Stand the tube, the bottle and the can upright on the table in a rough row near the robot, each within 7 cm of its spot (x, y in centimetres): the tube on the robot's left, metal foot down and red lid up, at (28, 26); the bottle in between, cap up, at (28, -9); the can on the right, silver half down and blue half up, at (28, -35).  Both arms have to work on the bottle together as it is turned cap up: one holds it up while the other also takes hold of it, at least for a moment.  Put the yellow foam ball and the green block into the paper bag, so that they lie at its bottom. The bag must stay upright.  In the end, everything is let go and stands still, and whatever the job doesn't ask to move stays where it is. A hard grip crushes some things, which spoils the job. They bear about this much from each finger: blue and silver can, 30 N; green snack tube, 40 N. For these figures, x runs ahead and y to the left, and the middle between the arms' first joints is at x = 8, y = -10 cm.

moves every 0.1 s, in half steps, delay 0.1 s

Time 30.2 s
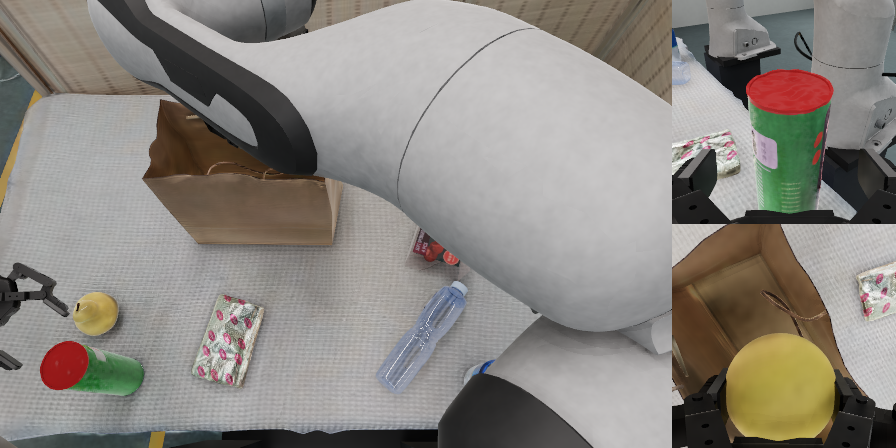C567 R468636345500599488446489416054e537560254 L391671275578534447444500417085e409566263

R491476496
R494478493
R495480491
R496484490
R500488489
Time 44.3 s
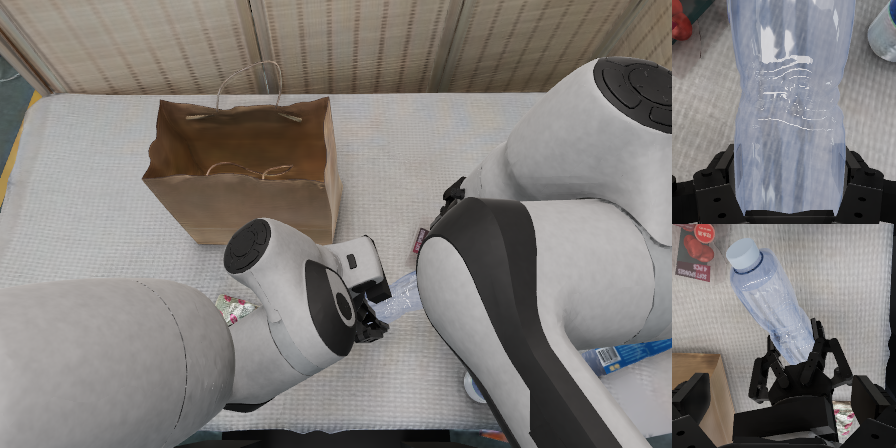C567 R527639293482598499487497401085e564559177 L514688292554584496518484403054e434552238

R487514475505506498500 L466460483513542429490
R497504486505506498500 L470458483514542430490e273582564
R502500490505506498500 L478458480514540430490e297584542
R502500490505506498500 L489462476512532440490
R503500488505506498500 L497470472510526452490
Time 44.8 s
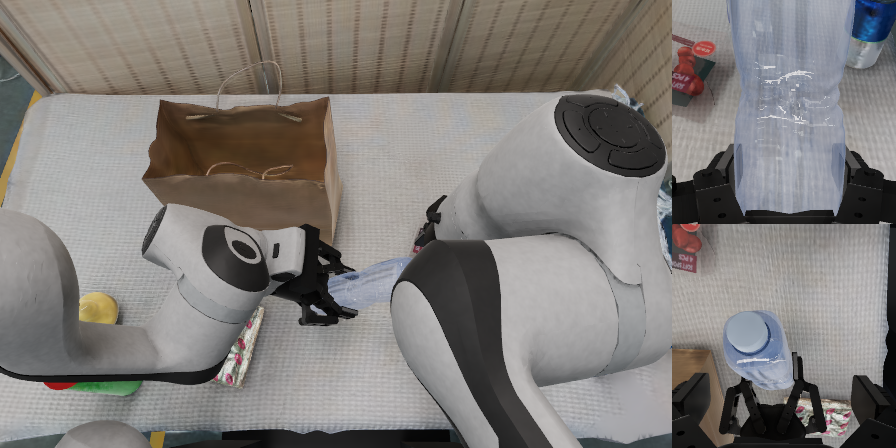C567 R525640291482598500486498401085e565560175 L505683297577564492494495400054e406558248

R503500488503506497500 L509480465503520468490
R502500490 L518488458498516480490
R502500494 L521494457495512487490
L520498458495512491490
L518500458495510491490
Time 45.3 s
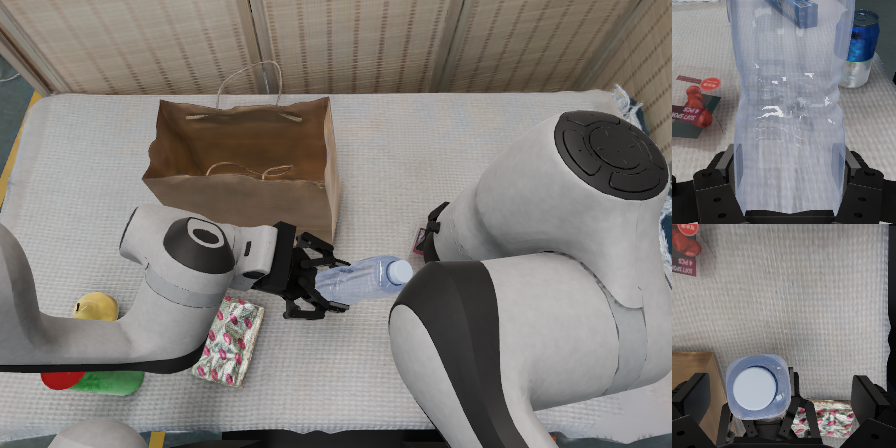C567 R525640289483599503484500401085e565562172 L503680298584553491488502401054e395563248

R503502503 L517500460495510491490
R503502503 L516500463494508493490
R502502505 L513498475494504493490
R500502504 L510498487495500496490
L505498498
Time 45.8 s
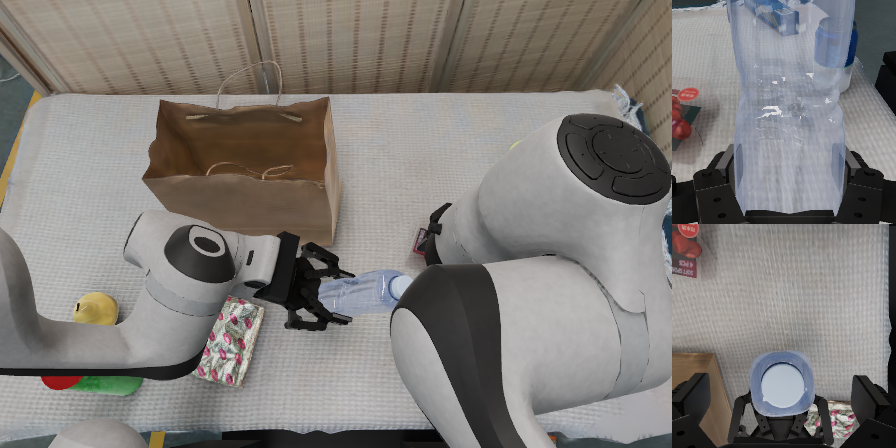C567 R525640289483599503483500401085e565563171 L505680292586550485483501402054e393565249

L501500503
L498504506
L498506506
L498504506
L498504504
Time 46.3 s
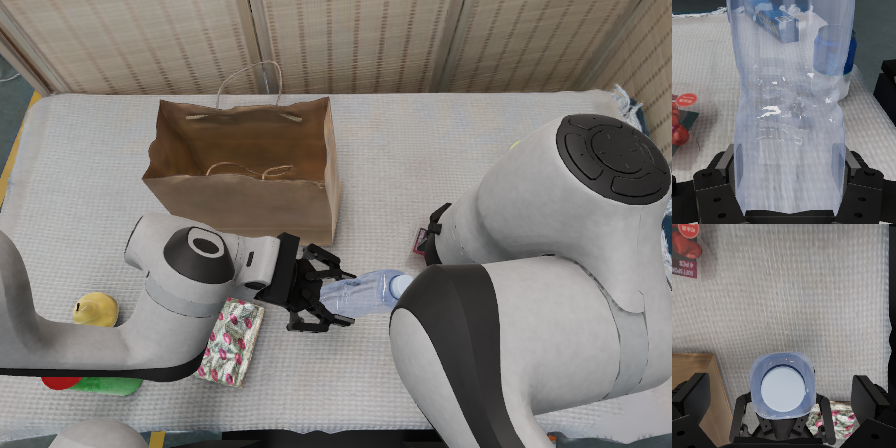C567 R525640289483599503483500401085e565563171 L506680292586549486483500401054e391567250

hold
hold
hold
hold
R499496502
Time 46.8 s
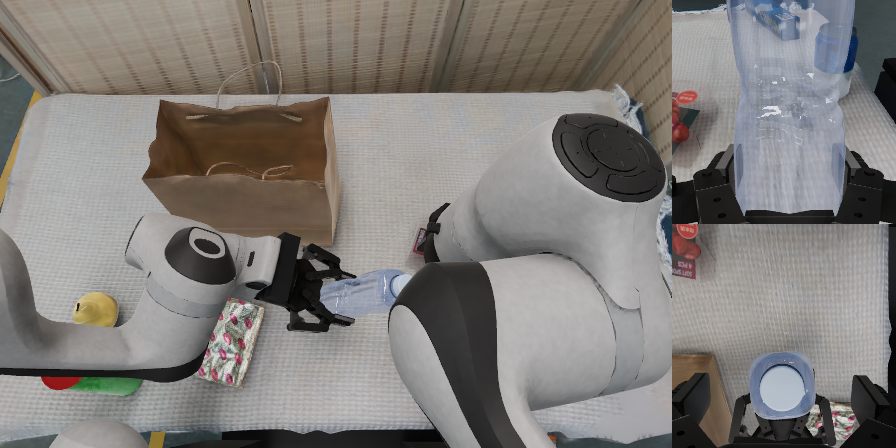C567 R525641289483599502483500401085e564562172 L506680293586549486484500401054e391567250

R499494502
R500494500
hold
hold
hold
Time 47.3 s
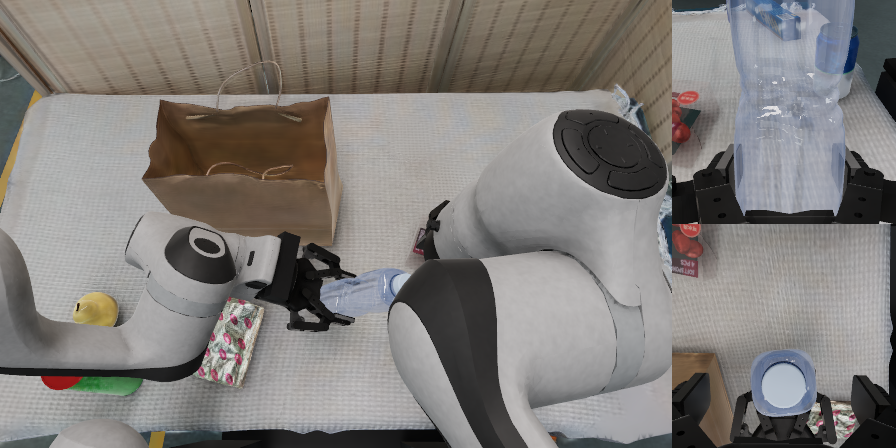C567 R525640290483599503483500401085e564562172 L506680293586549486484500401054e392567250

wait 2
R492518499
R483534499
R471556503
R458576506
R452584506
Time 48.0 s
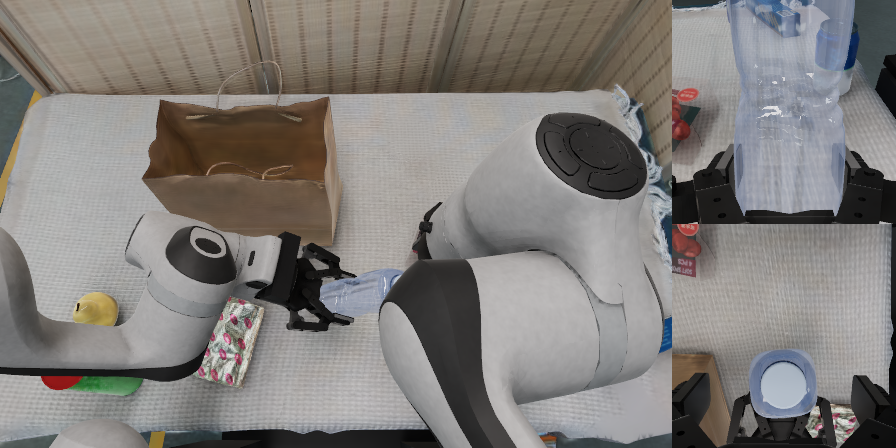C567 R523643290484599502484500401085e564561174 L505680293585550486484500401054e392566250

R451584503
R458568502
R465554500
R474538500 Le510492498
R478528500 Le510492498
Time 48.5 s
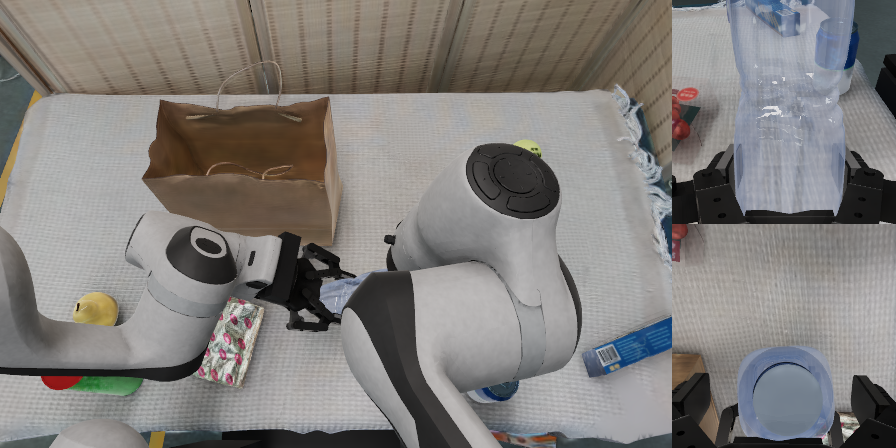C567 R517656292485599501486499401085e562556182 L505680293585550486483500401054e393566250

R484520497503504503500
R486514496503504503500
R489510495503504503500
R490508493503506503500
R490508493503506503460
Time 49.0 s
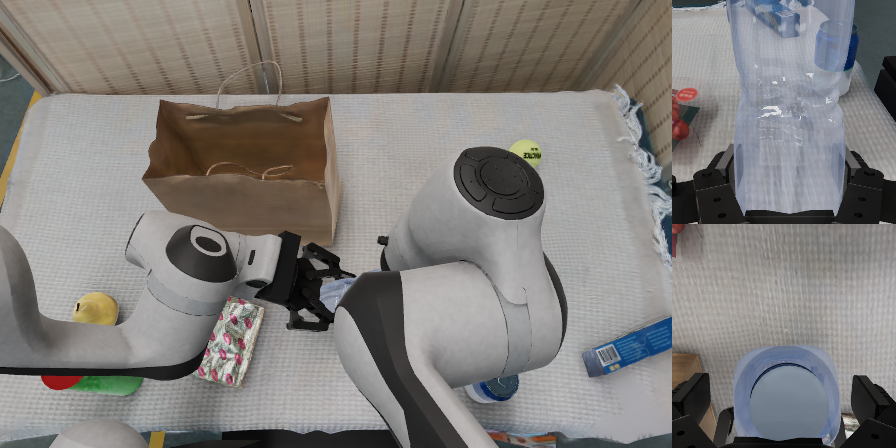C567 R516658292485599501486498401085e561555184 L505680293585550486484499401054e394565250

R490508493503506503460
R492508494504504502460
R496504494502504501460
R500502496502502501460 L503496497
R500500496502502501460 L506494496
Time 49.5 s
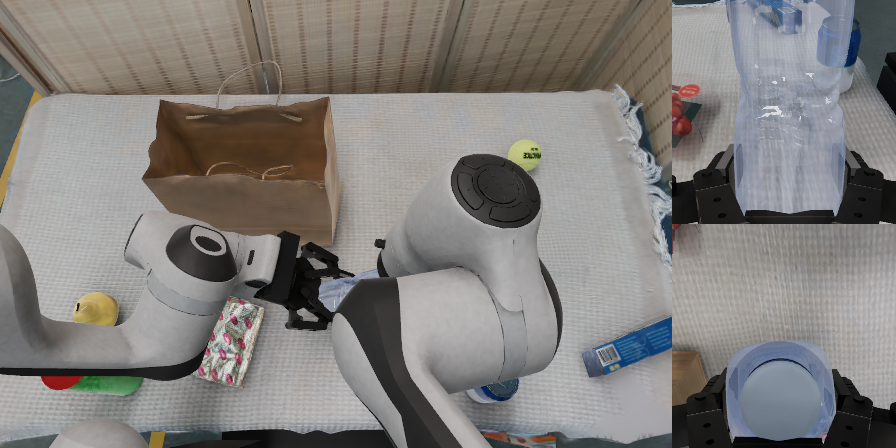C567 R515659292484599502485499401052e562555184 L505681293585551486484500401054e394565249

R497500497500502496460 L509496495498502490490
R497498497500502489460 L510496496498502484490
R493496497499502478490 L516496494497502472490e462542534
R493492501496500468490 L524496495494500463490e445566548
R493490506494498463490 L529492497491500459490
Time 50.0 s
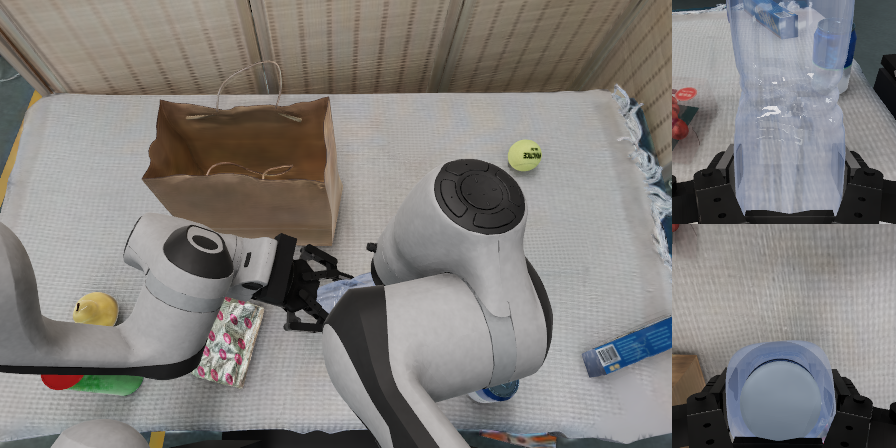C567 R514659291488599502483500401052e561555184 L504681292587547485482501402054e394566251

R496488509490496461490 L530492500489498459490
R498490514490494467490 L529490504489496465490
R500492515491494475490 L524490504488494471490
R503494514492494483490e468488534 L522490505490496478531
R505494513492496488490 L518490503492496483531
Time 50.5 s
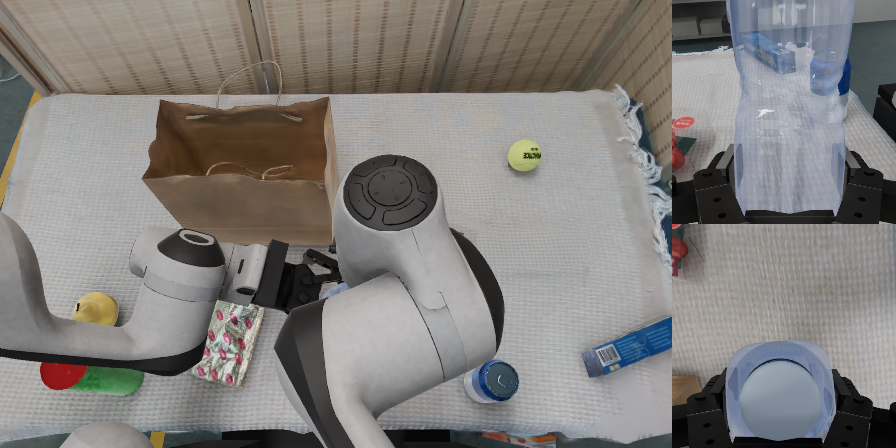C567 R512658290505600501483501401052e556554187 L507682292594531484482503402054e388573257

R507494509495498491490 L518490503492498488531
R509494510494498493490 L514492504493498491524
R509492510494498493490 L486494507493498495512
R509490510496498494490 L462492508495498496500
R507492509 L417476512
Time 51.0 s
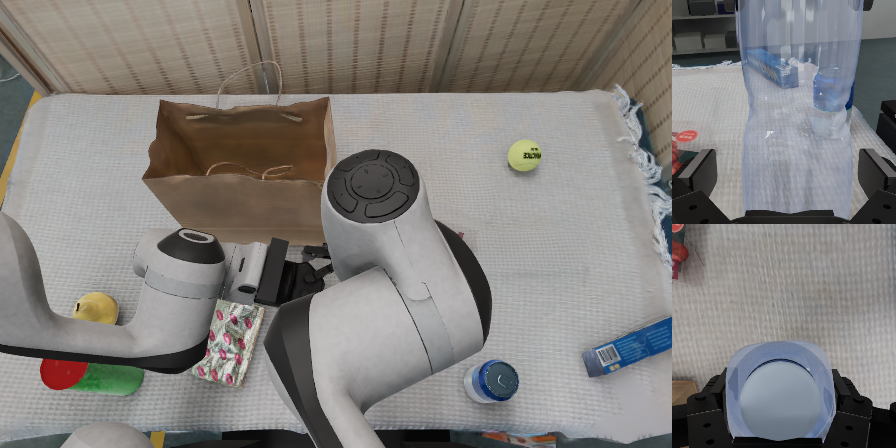C567 R512658291508600499483500401052e554553189 L508680293595527484483501402085e385575255

R504496506 L377462517
L346442515
L330430506497498507500e547394338
R488506482500500496490 L331430493496502514500e572392341
R474510465498500490490 L341438480494504519500
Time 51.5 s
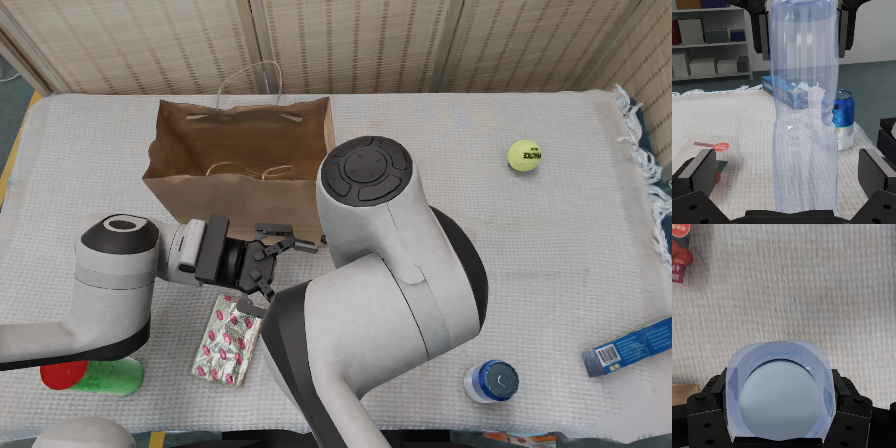C567 R512658292509600498484499401052e553553190 L484664300598518487486505401085e381569238

R444520433497500481490 L369462475491506520500
R418530406497502472490 L396474480492506518500
R403534391498502469490 L438494482492504514500
R397536389498502469490 L468506482493504512500
R416530410498504475490 L488516482493504510500
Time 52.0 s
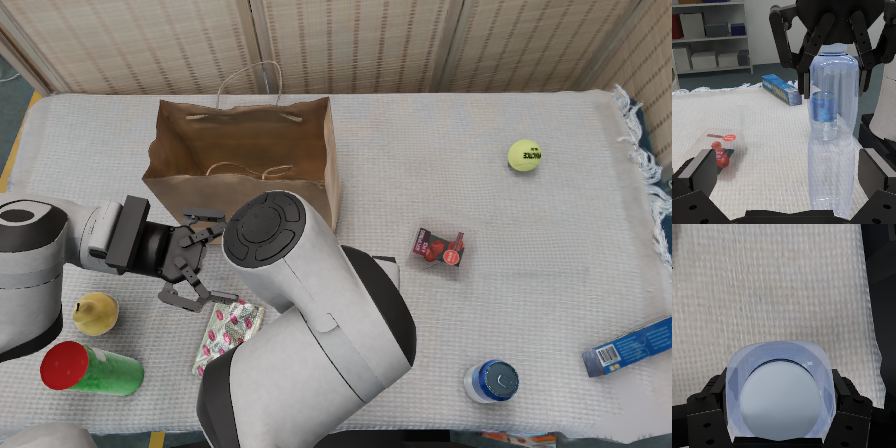C567 R499663276526597496486500401052e550553191 L466655299597522487486504401085e388561221

R435524433497504481490 L496518479493506510500
R463514465497506488490 L493520480493506510500
R482508486498506495490 L493520480493504510500
R495504496499506497490 L492518483494504508500
R500502500501506498490 L495514487495502507500
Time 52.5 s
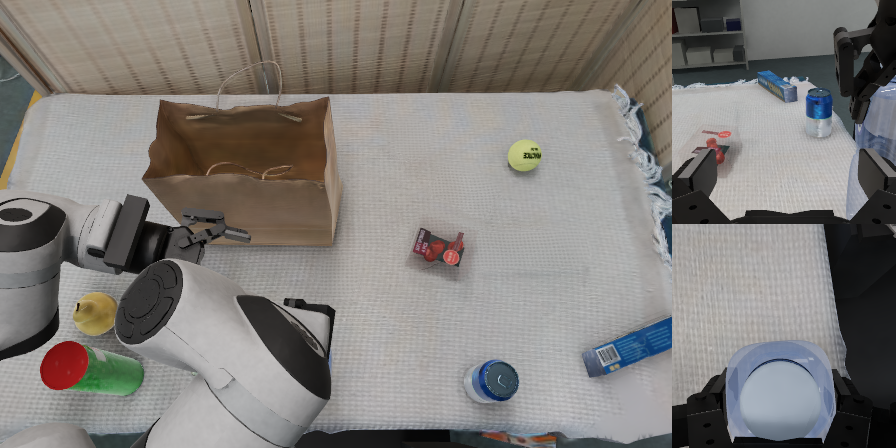C567 R491665267534594495487499401052e547551195 L466656298596524485484502401085e389560220

R504502500503506499490 L496510490
R504500502503506499490 L498506495
hold
hold
L501496503
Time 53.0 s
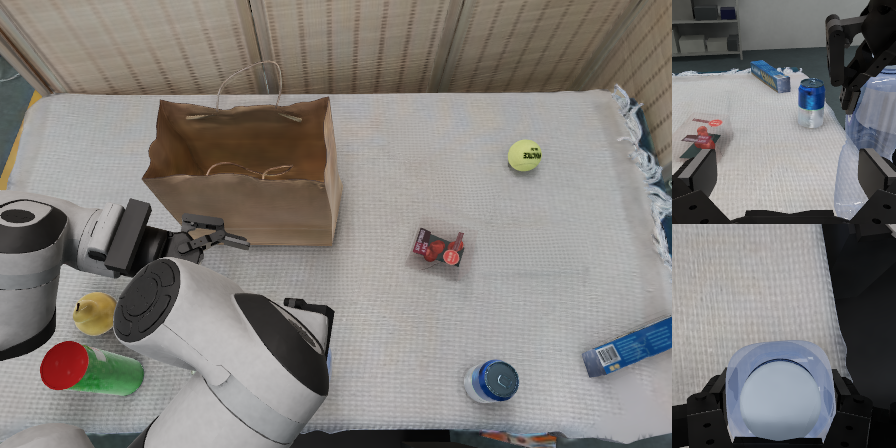C567 R491665267534594494484500401052e547551196 L465658297595527483483499401085e391559221

L501496503
L501496503
R500502496 L501496503
R500502496 L501496503
R500502496 L501496503
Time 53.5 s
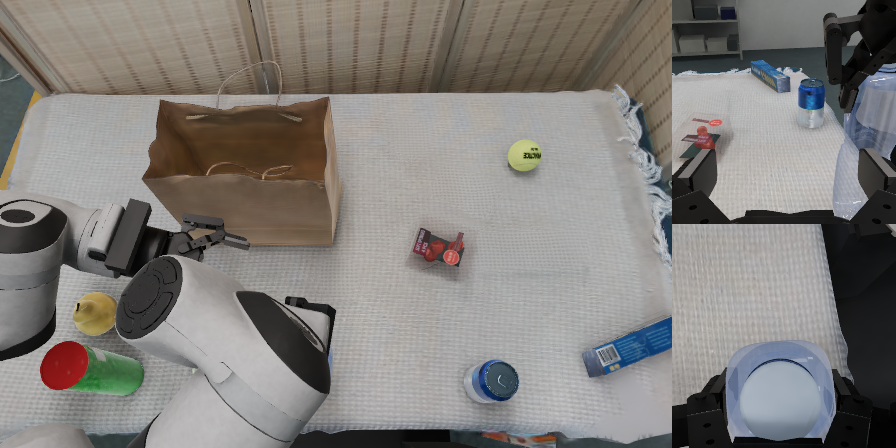C567 R491665267534594494484500401052e547551197 L465658297595527483483499401085e391559221

L501496503
L501496503
L501496503
L501496503
L501496503
L501496503
L501496503
L501496503
L502496501
L502496501
hold
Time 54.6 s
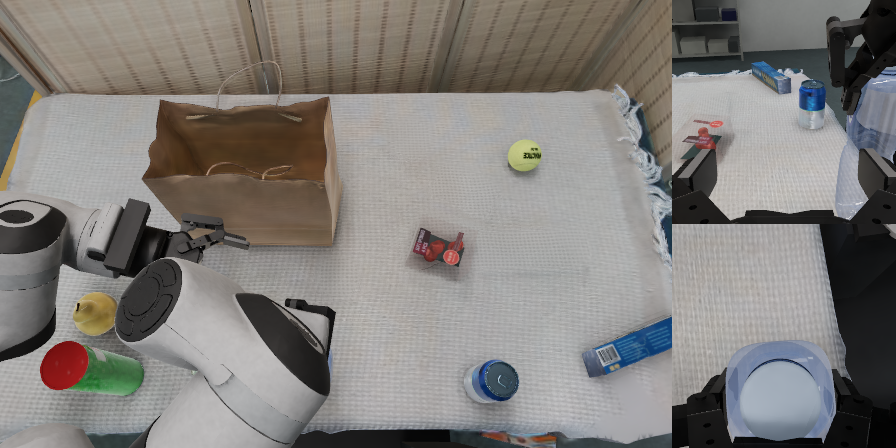C567 R491666267534594494484499401052e547551197 L465658297595526484483500401085e391559221

hold
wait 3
R499516502
R497532503
R497542503
R494546504
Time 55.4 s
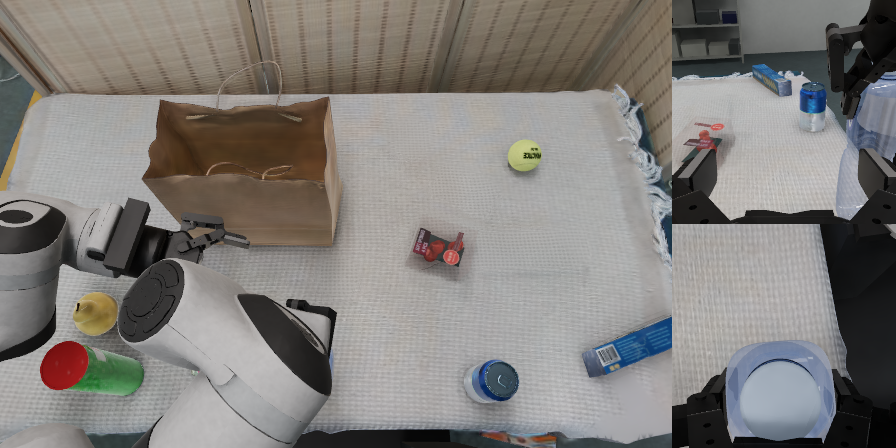C567 R492667267534594494484500401052e547551197 L466657297595525484483500401085e390559220

R492542503
R490534502
R490522504
R491514505
R493508506
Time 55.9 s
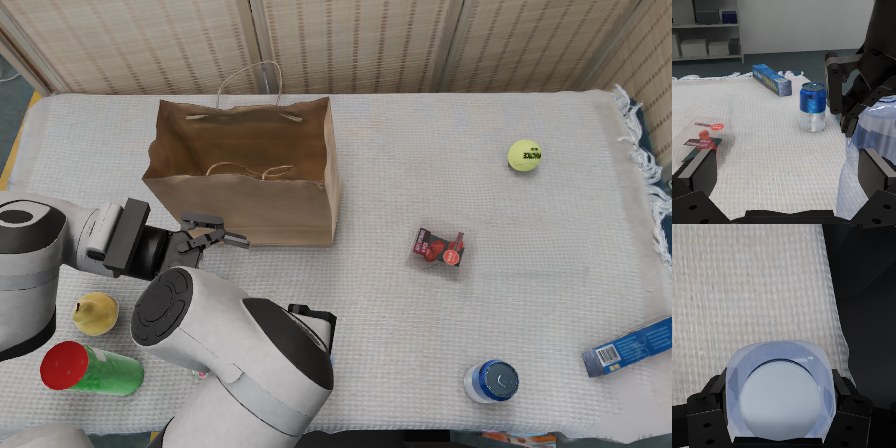C567 R492672267534594493484499401052e546550202 L466657297595525484483500401085e390559220

R492506508
R494506508502500501533
R494506508502500501533
R495506507502500501533
R496504505502500501524
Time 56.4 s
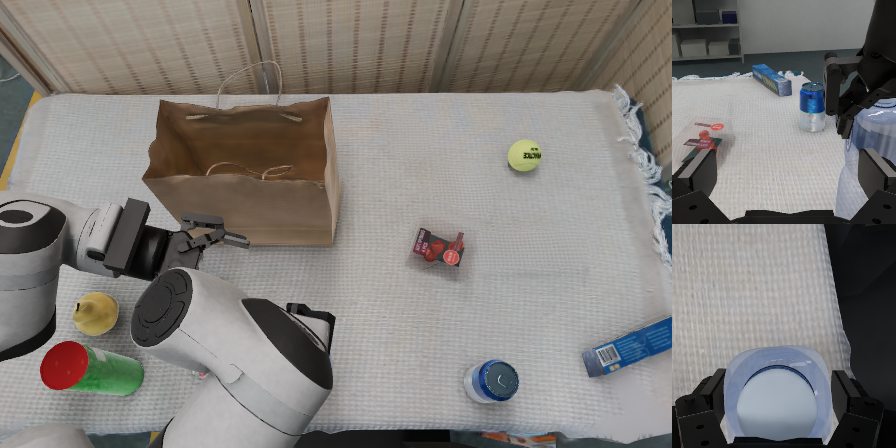C567 R491673267534594494484500401074e545550202 L466657297595525484483500401085e390559220

R497482503500500500511
R498458499
R498410499
R501366498
R505342498
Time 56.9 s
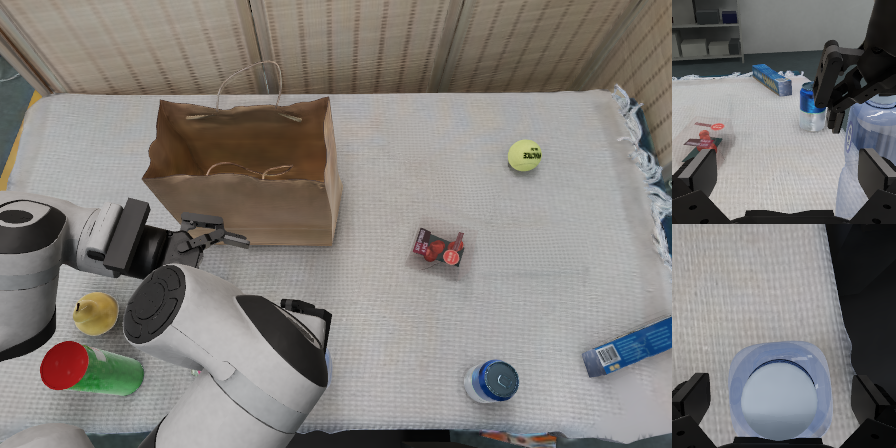C567 R490668268535593493483499401085e546551200 L466657297595526484483500401085e390559220

R505336493
R506362485
R505390478499496506500
R506428475498496506500
R505456474496498505500
